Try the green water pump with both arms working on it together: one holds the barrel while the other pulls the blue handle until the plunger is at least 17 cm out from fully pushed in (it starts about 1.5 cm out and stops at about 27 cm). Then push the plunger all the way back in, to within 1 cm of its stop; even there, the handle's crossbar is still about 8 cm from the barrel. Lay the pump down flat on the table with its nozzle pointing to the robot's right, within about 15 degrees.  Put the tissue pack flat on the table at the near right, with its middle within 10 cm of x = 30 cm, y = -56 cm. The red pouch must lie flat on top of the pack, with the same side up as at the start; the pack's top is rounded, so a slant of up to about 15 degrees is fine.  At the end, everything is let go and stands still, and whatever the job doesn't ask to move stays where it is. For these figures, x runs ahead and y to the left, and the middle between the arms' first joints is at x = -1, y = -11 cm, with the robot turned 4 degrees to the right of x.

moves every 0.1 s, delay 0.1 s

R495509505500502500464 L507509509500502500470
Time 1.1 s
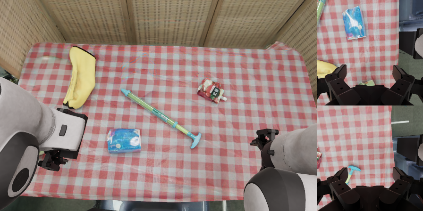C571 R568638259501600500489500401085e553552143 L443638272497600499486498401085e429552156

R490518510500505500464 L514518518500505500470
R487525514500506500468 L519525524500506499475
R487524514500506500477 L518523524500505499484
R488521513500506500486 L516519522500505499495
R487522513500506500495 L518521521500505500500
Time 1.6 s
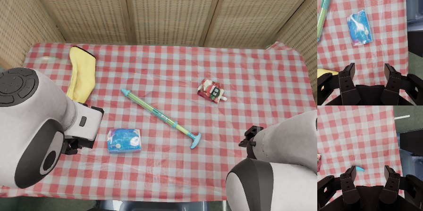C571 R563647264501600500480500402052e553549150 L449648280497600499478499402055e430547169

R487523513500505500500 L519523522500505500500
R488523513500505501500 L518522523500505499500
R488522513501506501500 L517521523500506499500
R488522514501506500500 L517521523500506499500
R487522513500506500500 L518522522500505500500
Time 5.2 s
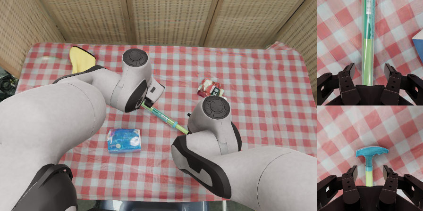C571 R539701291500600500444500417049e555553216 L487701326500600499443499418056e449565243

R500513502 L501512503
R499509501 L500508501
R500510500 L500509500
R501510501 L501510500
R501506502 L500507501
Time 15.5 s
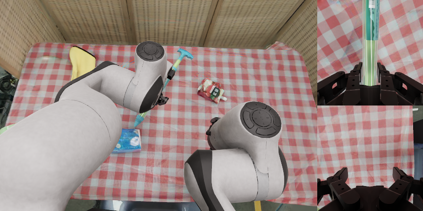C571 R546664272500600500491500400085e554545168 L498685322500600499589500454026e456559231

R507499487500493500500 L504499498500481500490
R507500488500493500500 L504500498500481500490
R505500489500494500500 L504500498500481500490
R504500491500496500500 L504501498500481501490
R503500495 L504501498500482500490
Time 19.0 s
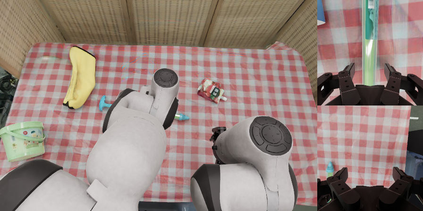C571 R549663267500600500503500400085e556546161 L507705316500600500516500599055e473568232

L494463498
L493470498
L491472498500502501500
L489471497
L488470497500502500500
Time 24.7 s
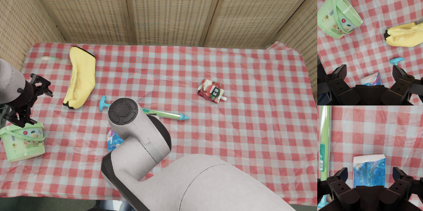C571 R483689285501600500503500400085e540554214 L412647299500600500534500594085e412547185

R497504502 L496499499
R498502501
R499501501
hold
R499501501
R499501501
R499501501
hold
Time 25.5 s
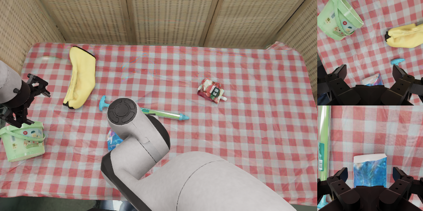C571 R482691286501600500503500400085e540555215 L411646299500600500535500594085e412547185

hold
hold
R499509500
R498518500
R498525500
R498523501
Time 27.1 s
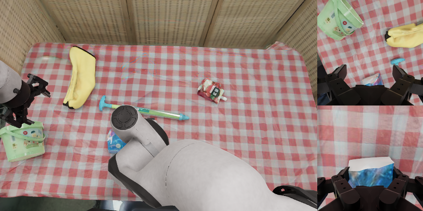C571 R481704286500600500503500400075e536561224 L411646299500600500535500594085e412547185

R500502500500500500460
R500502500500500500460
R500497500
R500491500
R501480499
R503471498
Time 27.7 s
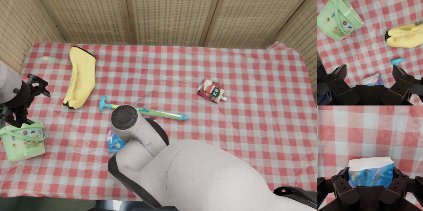C571 R481703286500600501503501400075e537560222 L411646299500600500535500594085e412547185

R509466496
R514465496
R510478497
R503492498
R498503497
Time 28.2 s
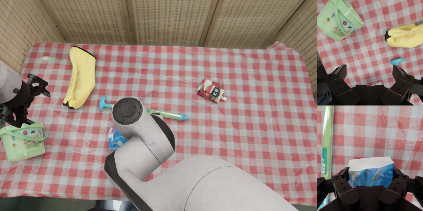C571 R485689285501600501503501400075e541554213 L411646299500600500535500594085e412547185

hold
R500497501
R500497500
hold
hold
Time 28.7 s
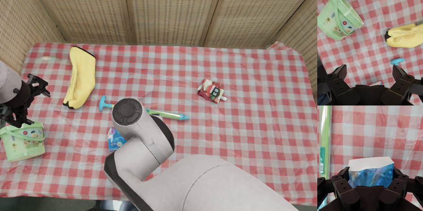C571 R485690285500600501503500400075e541554213 L411646299500600500535500594085e412547185

R514500497499501500490
R528500494499502500490
R537499493500503500490
R533499493501503501490
R531500492501503501490
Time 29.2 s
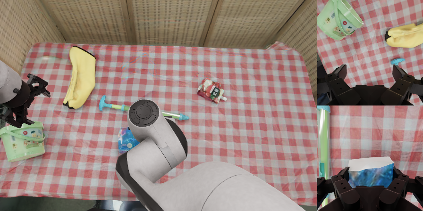C571 R498689282501600500498500400075e544551208 L411646299500600500535500594085e412547185

R532501493500503500490
R533500494500503500490
R532499494500503500490
R533499493501502500490
R533500492501502500490
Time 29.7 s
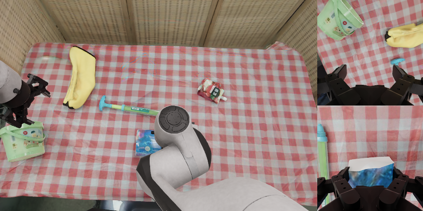C571 R513689279501600499493499400075e548548202 L411646299500600500535500594085e412547185

R532500493501503501490
R532500494500503501490
R533500494500503500490
R532500493500503500490
R532500493501503500490
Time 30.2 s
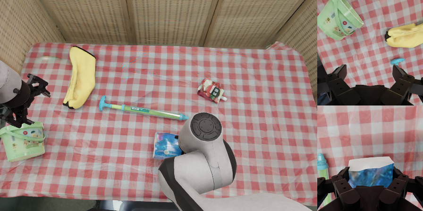C571 R530689275500600499487499401075e551546196 L411646299500600500535500594085e412547185

R533499494501503500490
R533499494500503500490
R532500494500502500490
R532500493500502500490
R532500493501503500490
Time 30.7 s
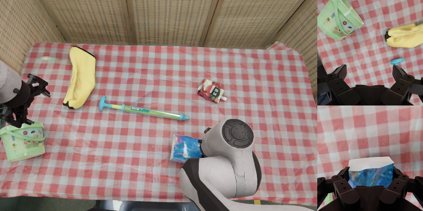C571 R547689271500600499482499402075e554545191 L411646299500600500535500594085e412547185

R533499494501503500490
R534500494500503500490
R534500494500503500490
R534500494
R533499493501502500490
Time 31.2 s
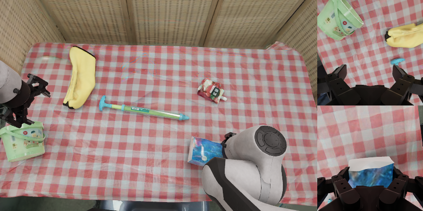C571 R565690268500600500476500403075e557545188 L411646299500600500535500594085e412547185

R533500493500503500490
R533500493500503499490
R533500494500503499490
R533500494500503500490
R534500494
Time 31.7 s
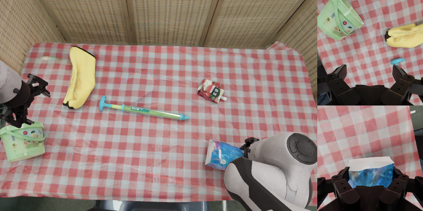C571 R582689264500600500470500405075e560545186 L411646299500600500535500594085e412547185

R534500494500502500490
R533500495500503499490
R533501495500503499490
R534501494500503500490
R535502494500503500490
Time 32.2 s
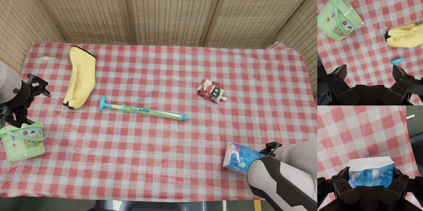C571 R599689260500600500465500406075e563545187 L411646299500600500535500594085e412547185

R534502494
R530509495499502500490
R528516496499503500490
R520526499
R512530500
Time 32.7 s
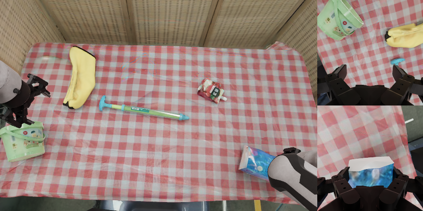C571 R615694256500600499460499408075e568547194 L411646299500600500535500594085e412547185

R503526501
R501519502
R500508502501500500514
R501503501501500500510
R502500500500500500510
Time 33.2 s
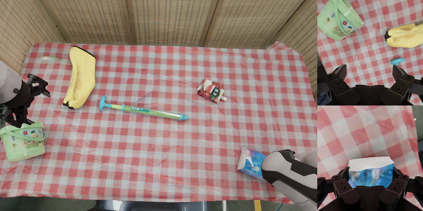C571 R616703256500600500460500408077e573550204 L411646299500600500535500594085e412547185

R500500501500500500505
R500489501
R500478500
R500461499
R499454498
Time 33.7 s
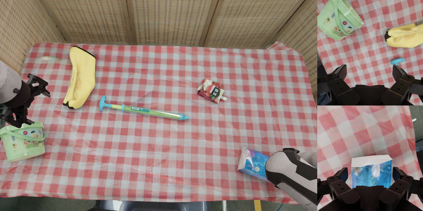C571 R617697257500600500460500408085e571548200 L411646299500600500535500594085e412547185

R499471498
R500492498
R501507499
R501504501
hold
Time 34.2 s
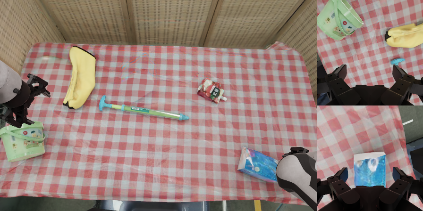C571 R617688256500600500460500408085e567545189 L411646299500600500535500594085e412547185

hold
hold
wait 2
R495500512500500500460
R489500524500499500460
R484501533500499500460
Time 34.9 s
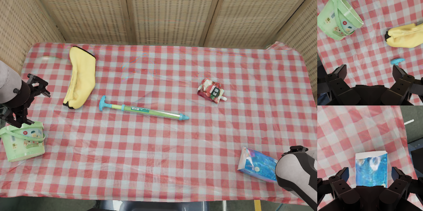C571 R615687261500600500461500408072e567546191 L411646299500600500535500594085e412547185

R485502531500499500467
R487501529500499500476
R486501529500500501485
R485501531499500501494
R486502531500499500500
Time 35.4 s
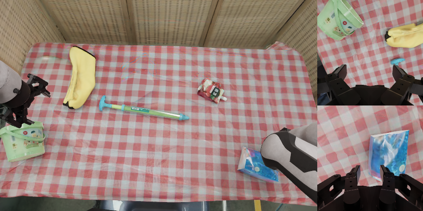C571 R608687275500600500462500407039e567547198 L411646299500600500535500594085e412547185

R486501531
R486502529500499500500
R486502530
R486501531
R485501531500499501500
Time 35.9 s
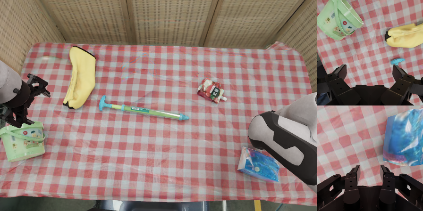C571 R601687291501600500464500407039e566550207 L411646299500600500535500594085e412547185

R485501530
R486502530500499501500
R486502530
R485502530500499501500
R485502531
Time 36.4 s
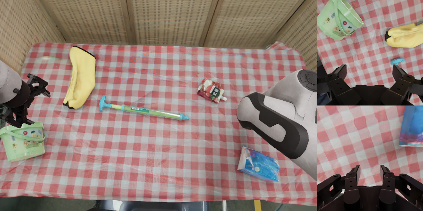C571 R593687306501600500466500406039e565554216 L411646299500600500535500594085e412547185

R486504530499499500500
R486506530
R486509530
R486511529
R493508517
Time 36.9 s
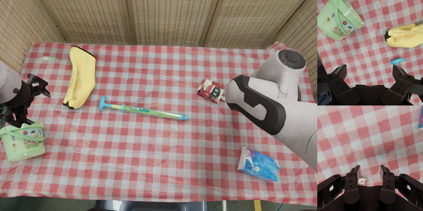C571 R586690321501600500467500406039e564560226 L411646299500600500535500594085e412547185

R494508514500499501500
R494508514
R491512518
R494509511
R497506507
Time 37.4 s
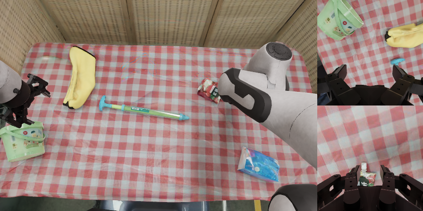C571 R582695330500600499468500405039e564566233 L411646299500600500535500594085e412547185

R497505506
R496508508
R495508508
R496506507
R496505506
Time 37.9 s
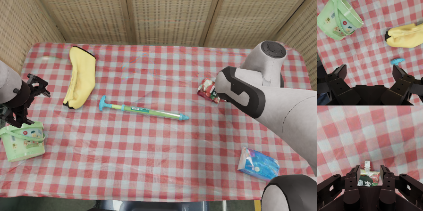C571 R581697332501600500468500405039e564569236 L411646299500600500535500594085e412547185

R496506506
R497506505
R498504503
R499502501
hold
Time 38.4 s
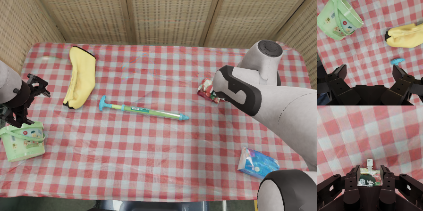C571 R580698334501600499468500405039e564570237 L411646299500600500535500594085e412547185

hold
hold
hold
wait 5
R499511501500501500500
R499521501500503500500
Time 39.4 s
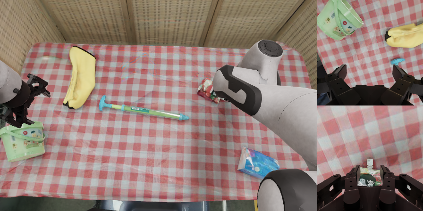C571 R580699334500600499468499405039e564571238 L411646299500600500535500594085e412547185

R500526501
R500522501
R500513501
R499510501
R500505501501500499461
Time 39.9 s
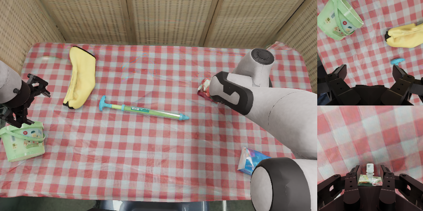C571 R580709334500600499466499406039e564576242 L411646299500600500535500594085e412547185

R500501501501500500461
R500499500500500500465
R500500498499500500474
R500500499500500500483
R500500499500500500486
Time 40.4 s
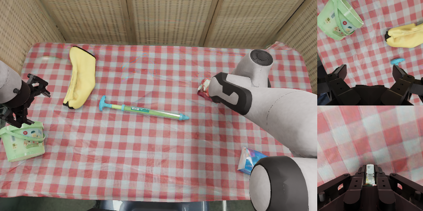C571 R580710335500600500466500406014e564577243 L411646299500600500535500594085e412547185

R500500499500500500486
R500500499500500500486
R500492499
R500483499
R501466496
R503457494
R507451486
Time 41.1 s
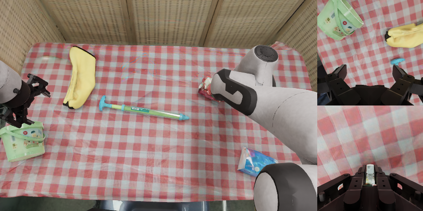C571 R580702334500600500465500406014e564572239 L411646299500600500535500594085e412547185

R509451481
R507472486
R502492496
R499507502
R500503503
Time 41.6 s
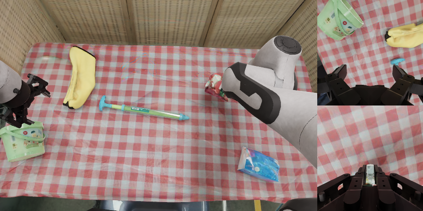C571 R582687328499600500466500406014e564562229 L411646299500600500535500594085e412547185

R501496502
R501497501
hold
hold
hold
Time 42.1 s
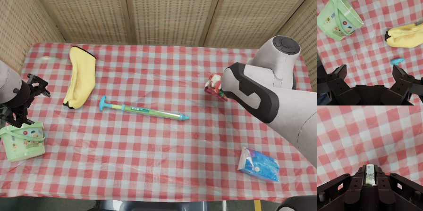C571 R583687329500600500466500406014e564562229 L411646299500600500535500594085e412547185

R506500489
R512500477
R515499467500499500490
R514497468
R512498471500498500490
R514500471
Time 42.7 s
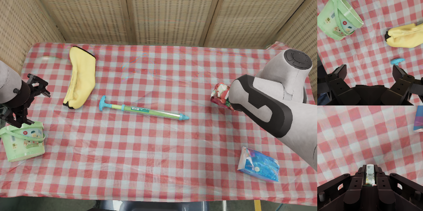C571 R588687317500600499466499406014e565558222 L411646299500600500535500594085e412547185

R515500470
R514499470
R513498470501498500490
R513498471
R514499470
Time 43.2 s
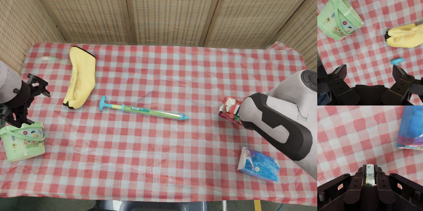C571 R596687301500600500468500405014e566553213 L411646299500600500535500594085e412547185

R514499470
R513499470
R514499470500498500490
R514499471
R514499471
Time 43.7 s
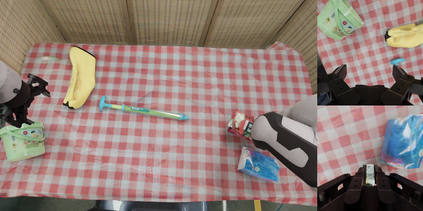C571 R603686286500600499469500405014e566549204 L411646299500600500535500594085e412547185

R513499471
R513499470
R508499482
R507499485501498500490
R506499485
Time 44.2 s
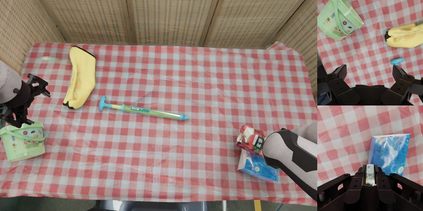C571 R609686273500600500470500405014e567547197 L411646299500600500535500594085e412547185

R509499480
R506498487
R503499493
R503500493
R504500490
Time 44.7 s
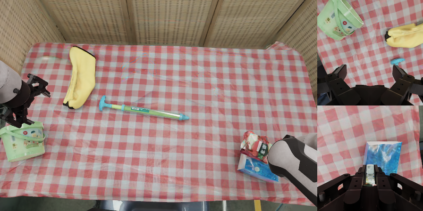C571 R612686267500600500471500404014e567546193 L411646299500600500535500594085e412547185

R504499491
R503499492
R503499493
R504499492
R502499494
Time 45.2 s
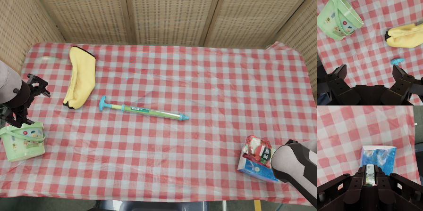C571 R614686263500600500471500404014e567546191 L411646299500600500535500594085e412547185

R501499496
hold
hold
hold
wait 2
R503501489
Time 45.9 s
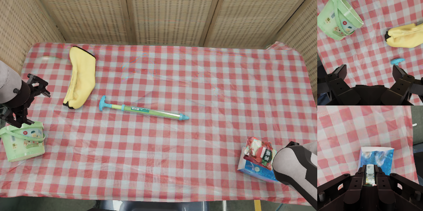C571 R614686262500600500471500404014e566545189 L411646299500600500535500594085e412547185

R507502479
R509503472
R508503474
R504510484
R503516490
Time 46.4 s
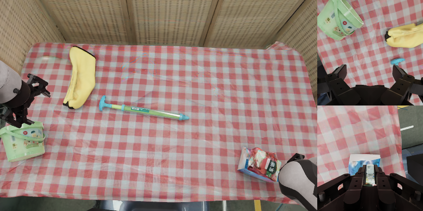C571 R617687251500600500471500404014e566545185 L411646299500600500535500594085e412547185

R502517498
R501514501
R500506502500500500537
R499502501500500500537
R500501501500500500535
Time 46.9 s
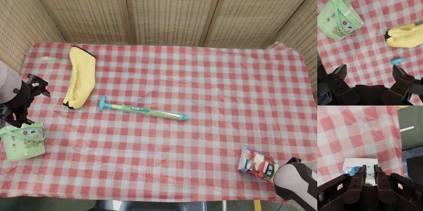C571 R618693250500600500471500404020e568546189 L411646299500600500535500594085e412547185

R500501501500500500527
R500492501500500500540
R500484501500500500540
R497470500499500500535
R496464499499500500527
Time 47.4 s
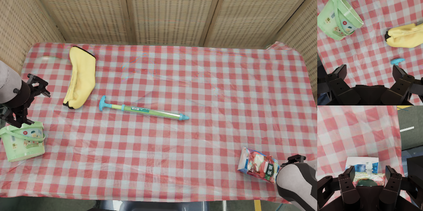C571 R618689250500600501472501404063e566545185 L411646299500600500535500594085e412547185

R490459501499500500518
R485457503500500500510
R479458505
R477460506
R475463506
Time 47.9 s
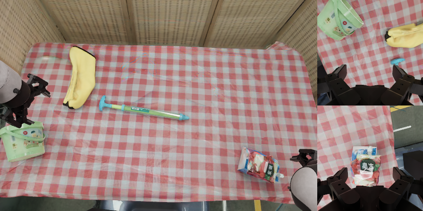C571 R611667252501600501472501404085e556545165 L411646299500600500535500594085e412547185

R475463507
R484478504
R494494501
R501505499
R501503501
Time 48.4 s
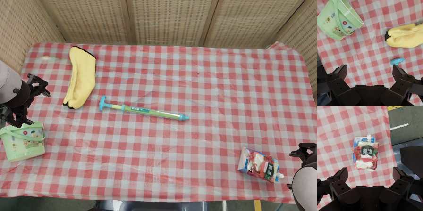C571 R603655254501600500472500404085e552547156 L411646299500600500535500594085e412547185

hold
hold
hold
hold
hold
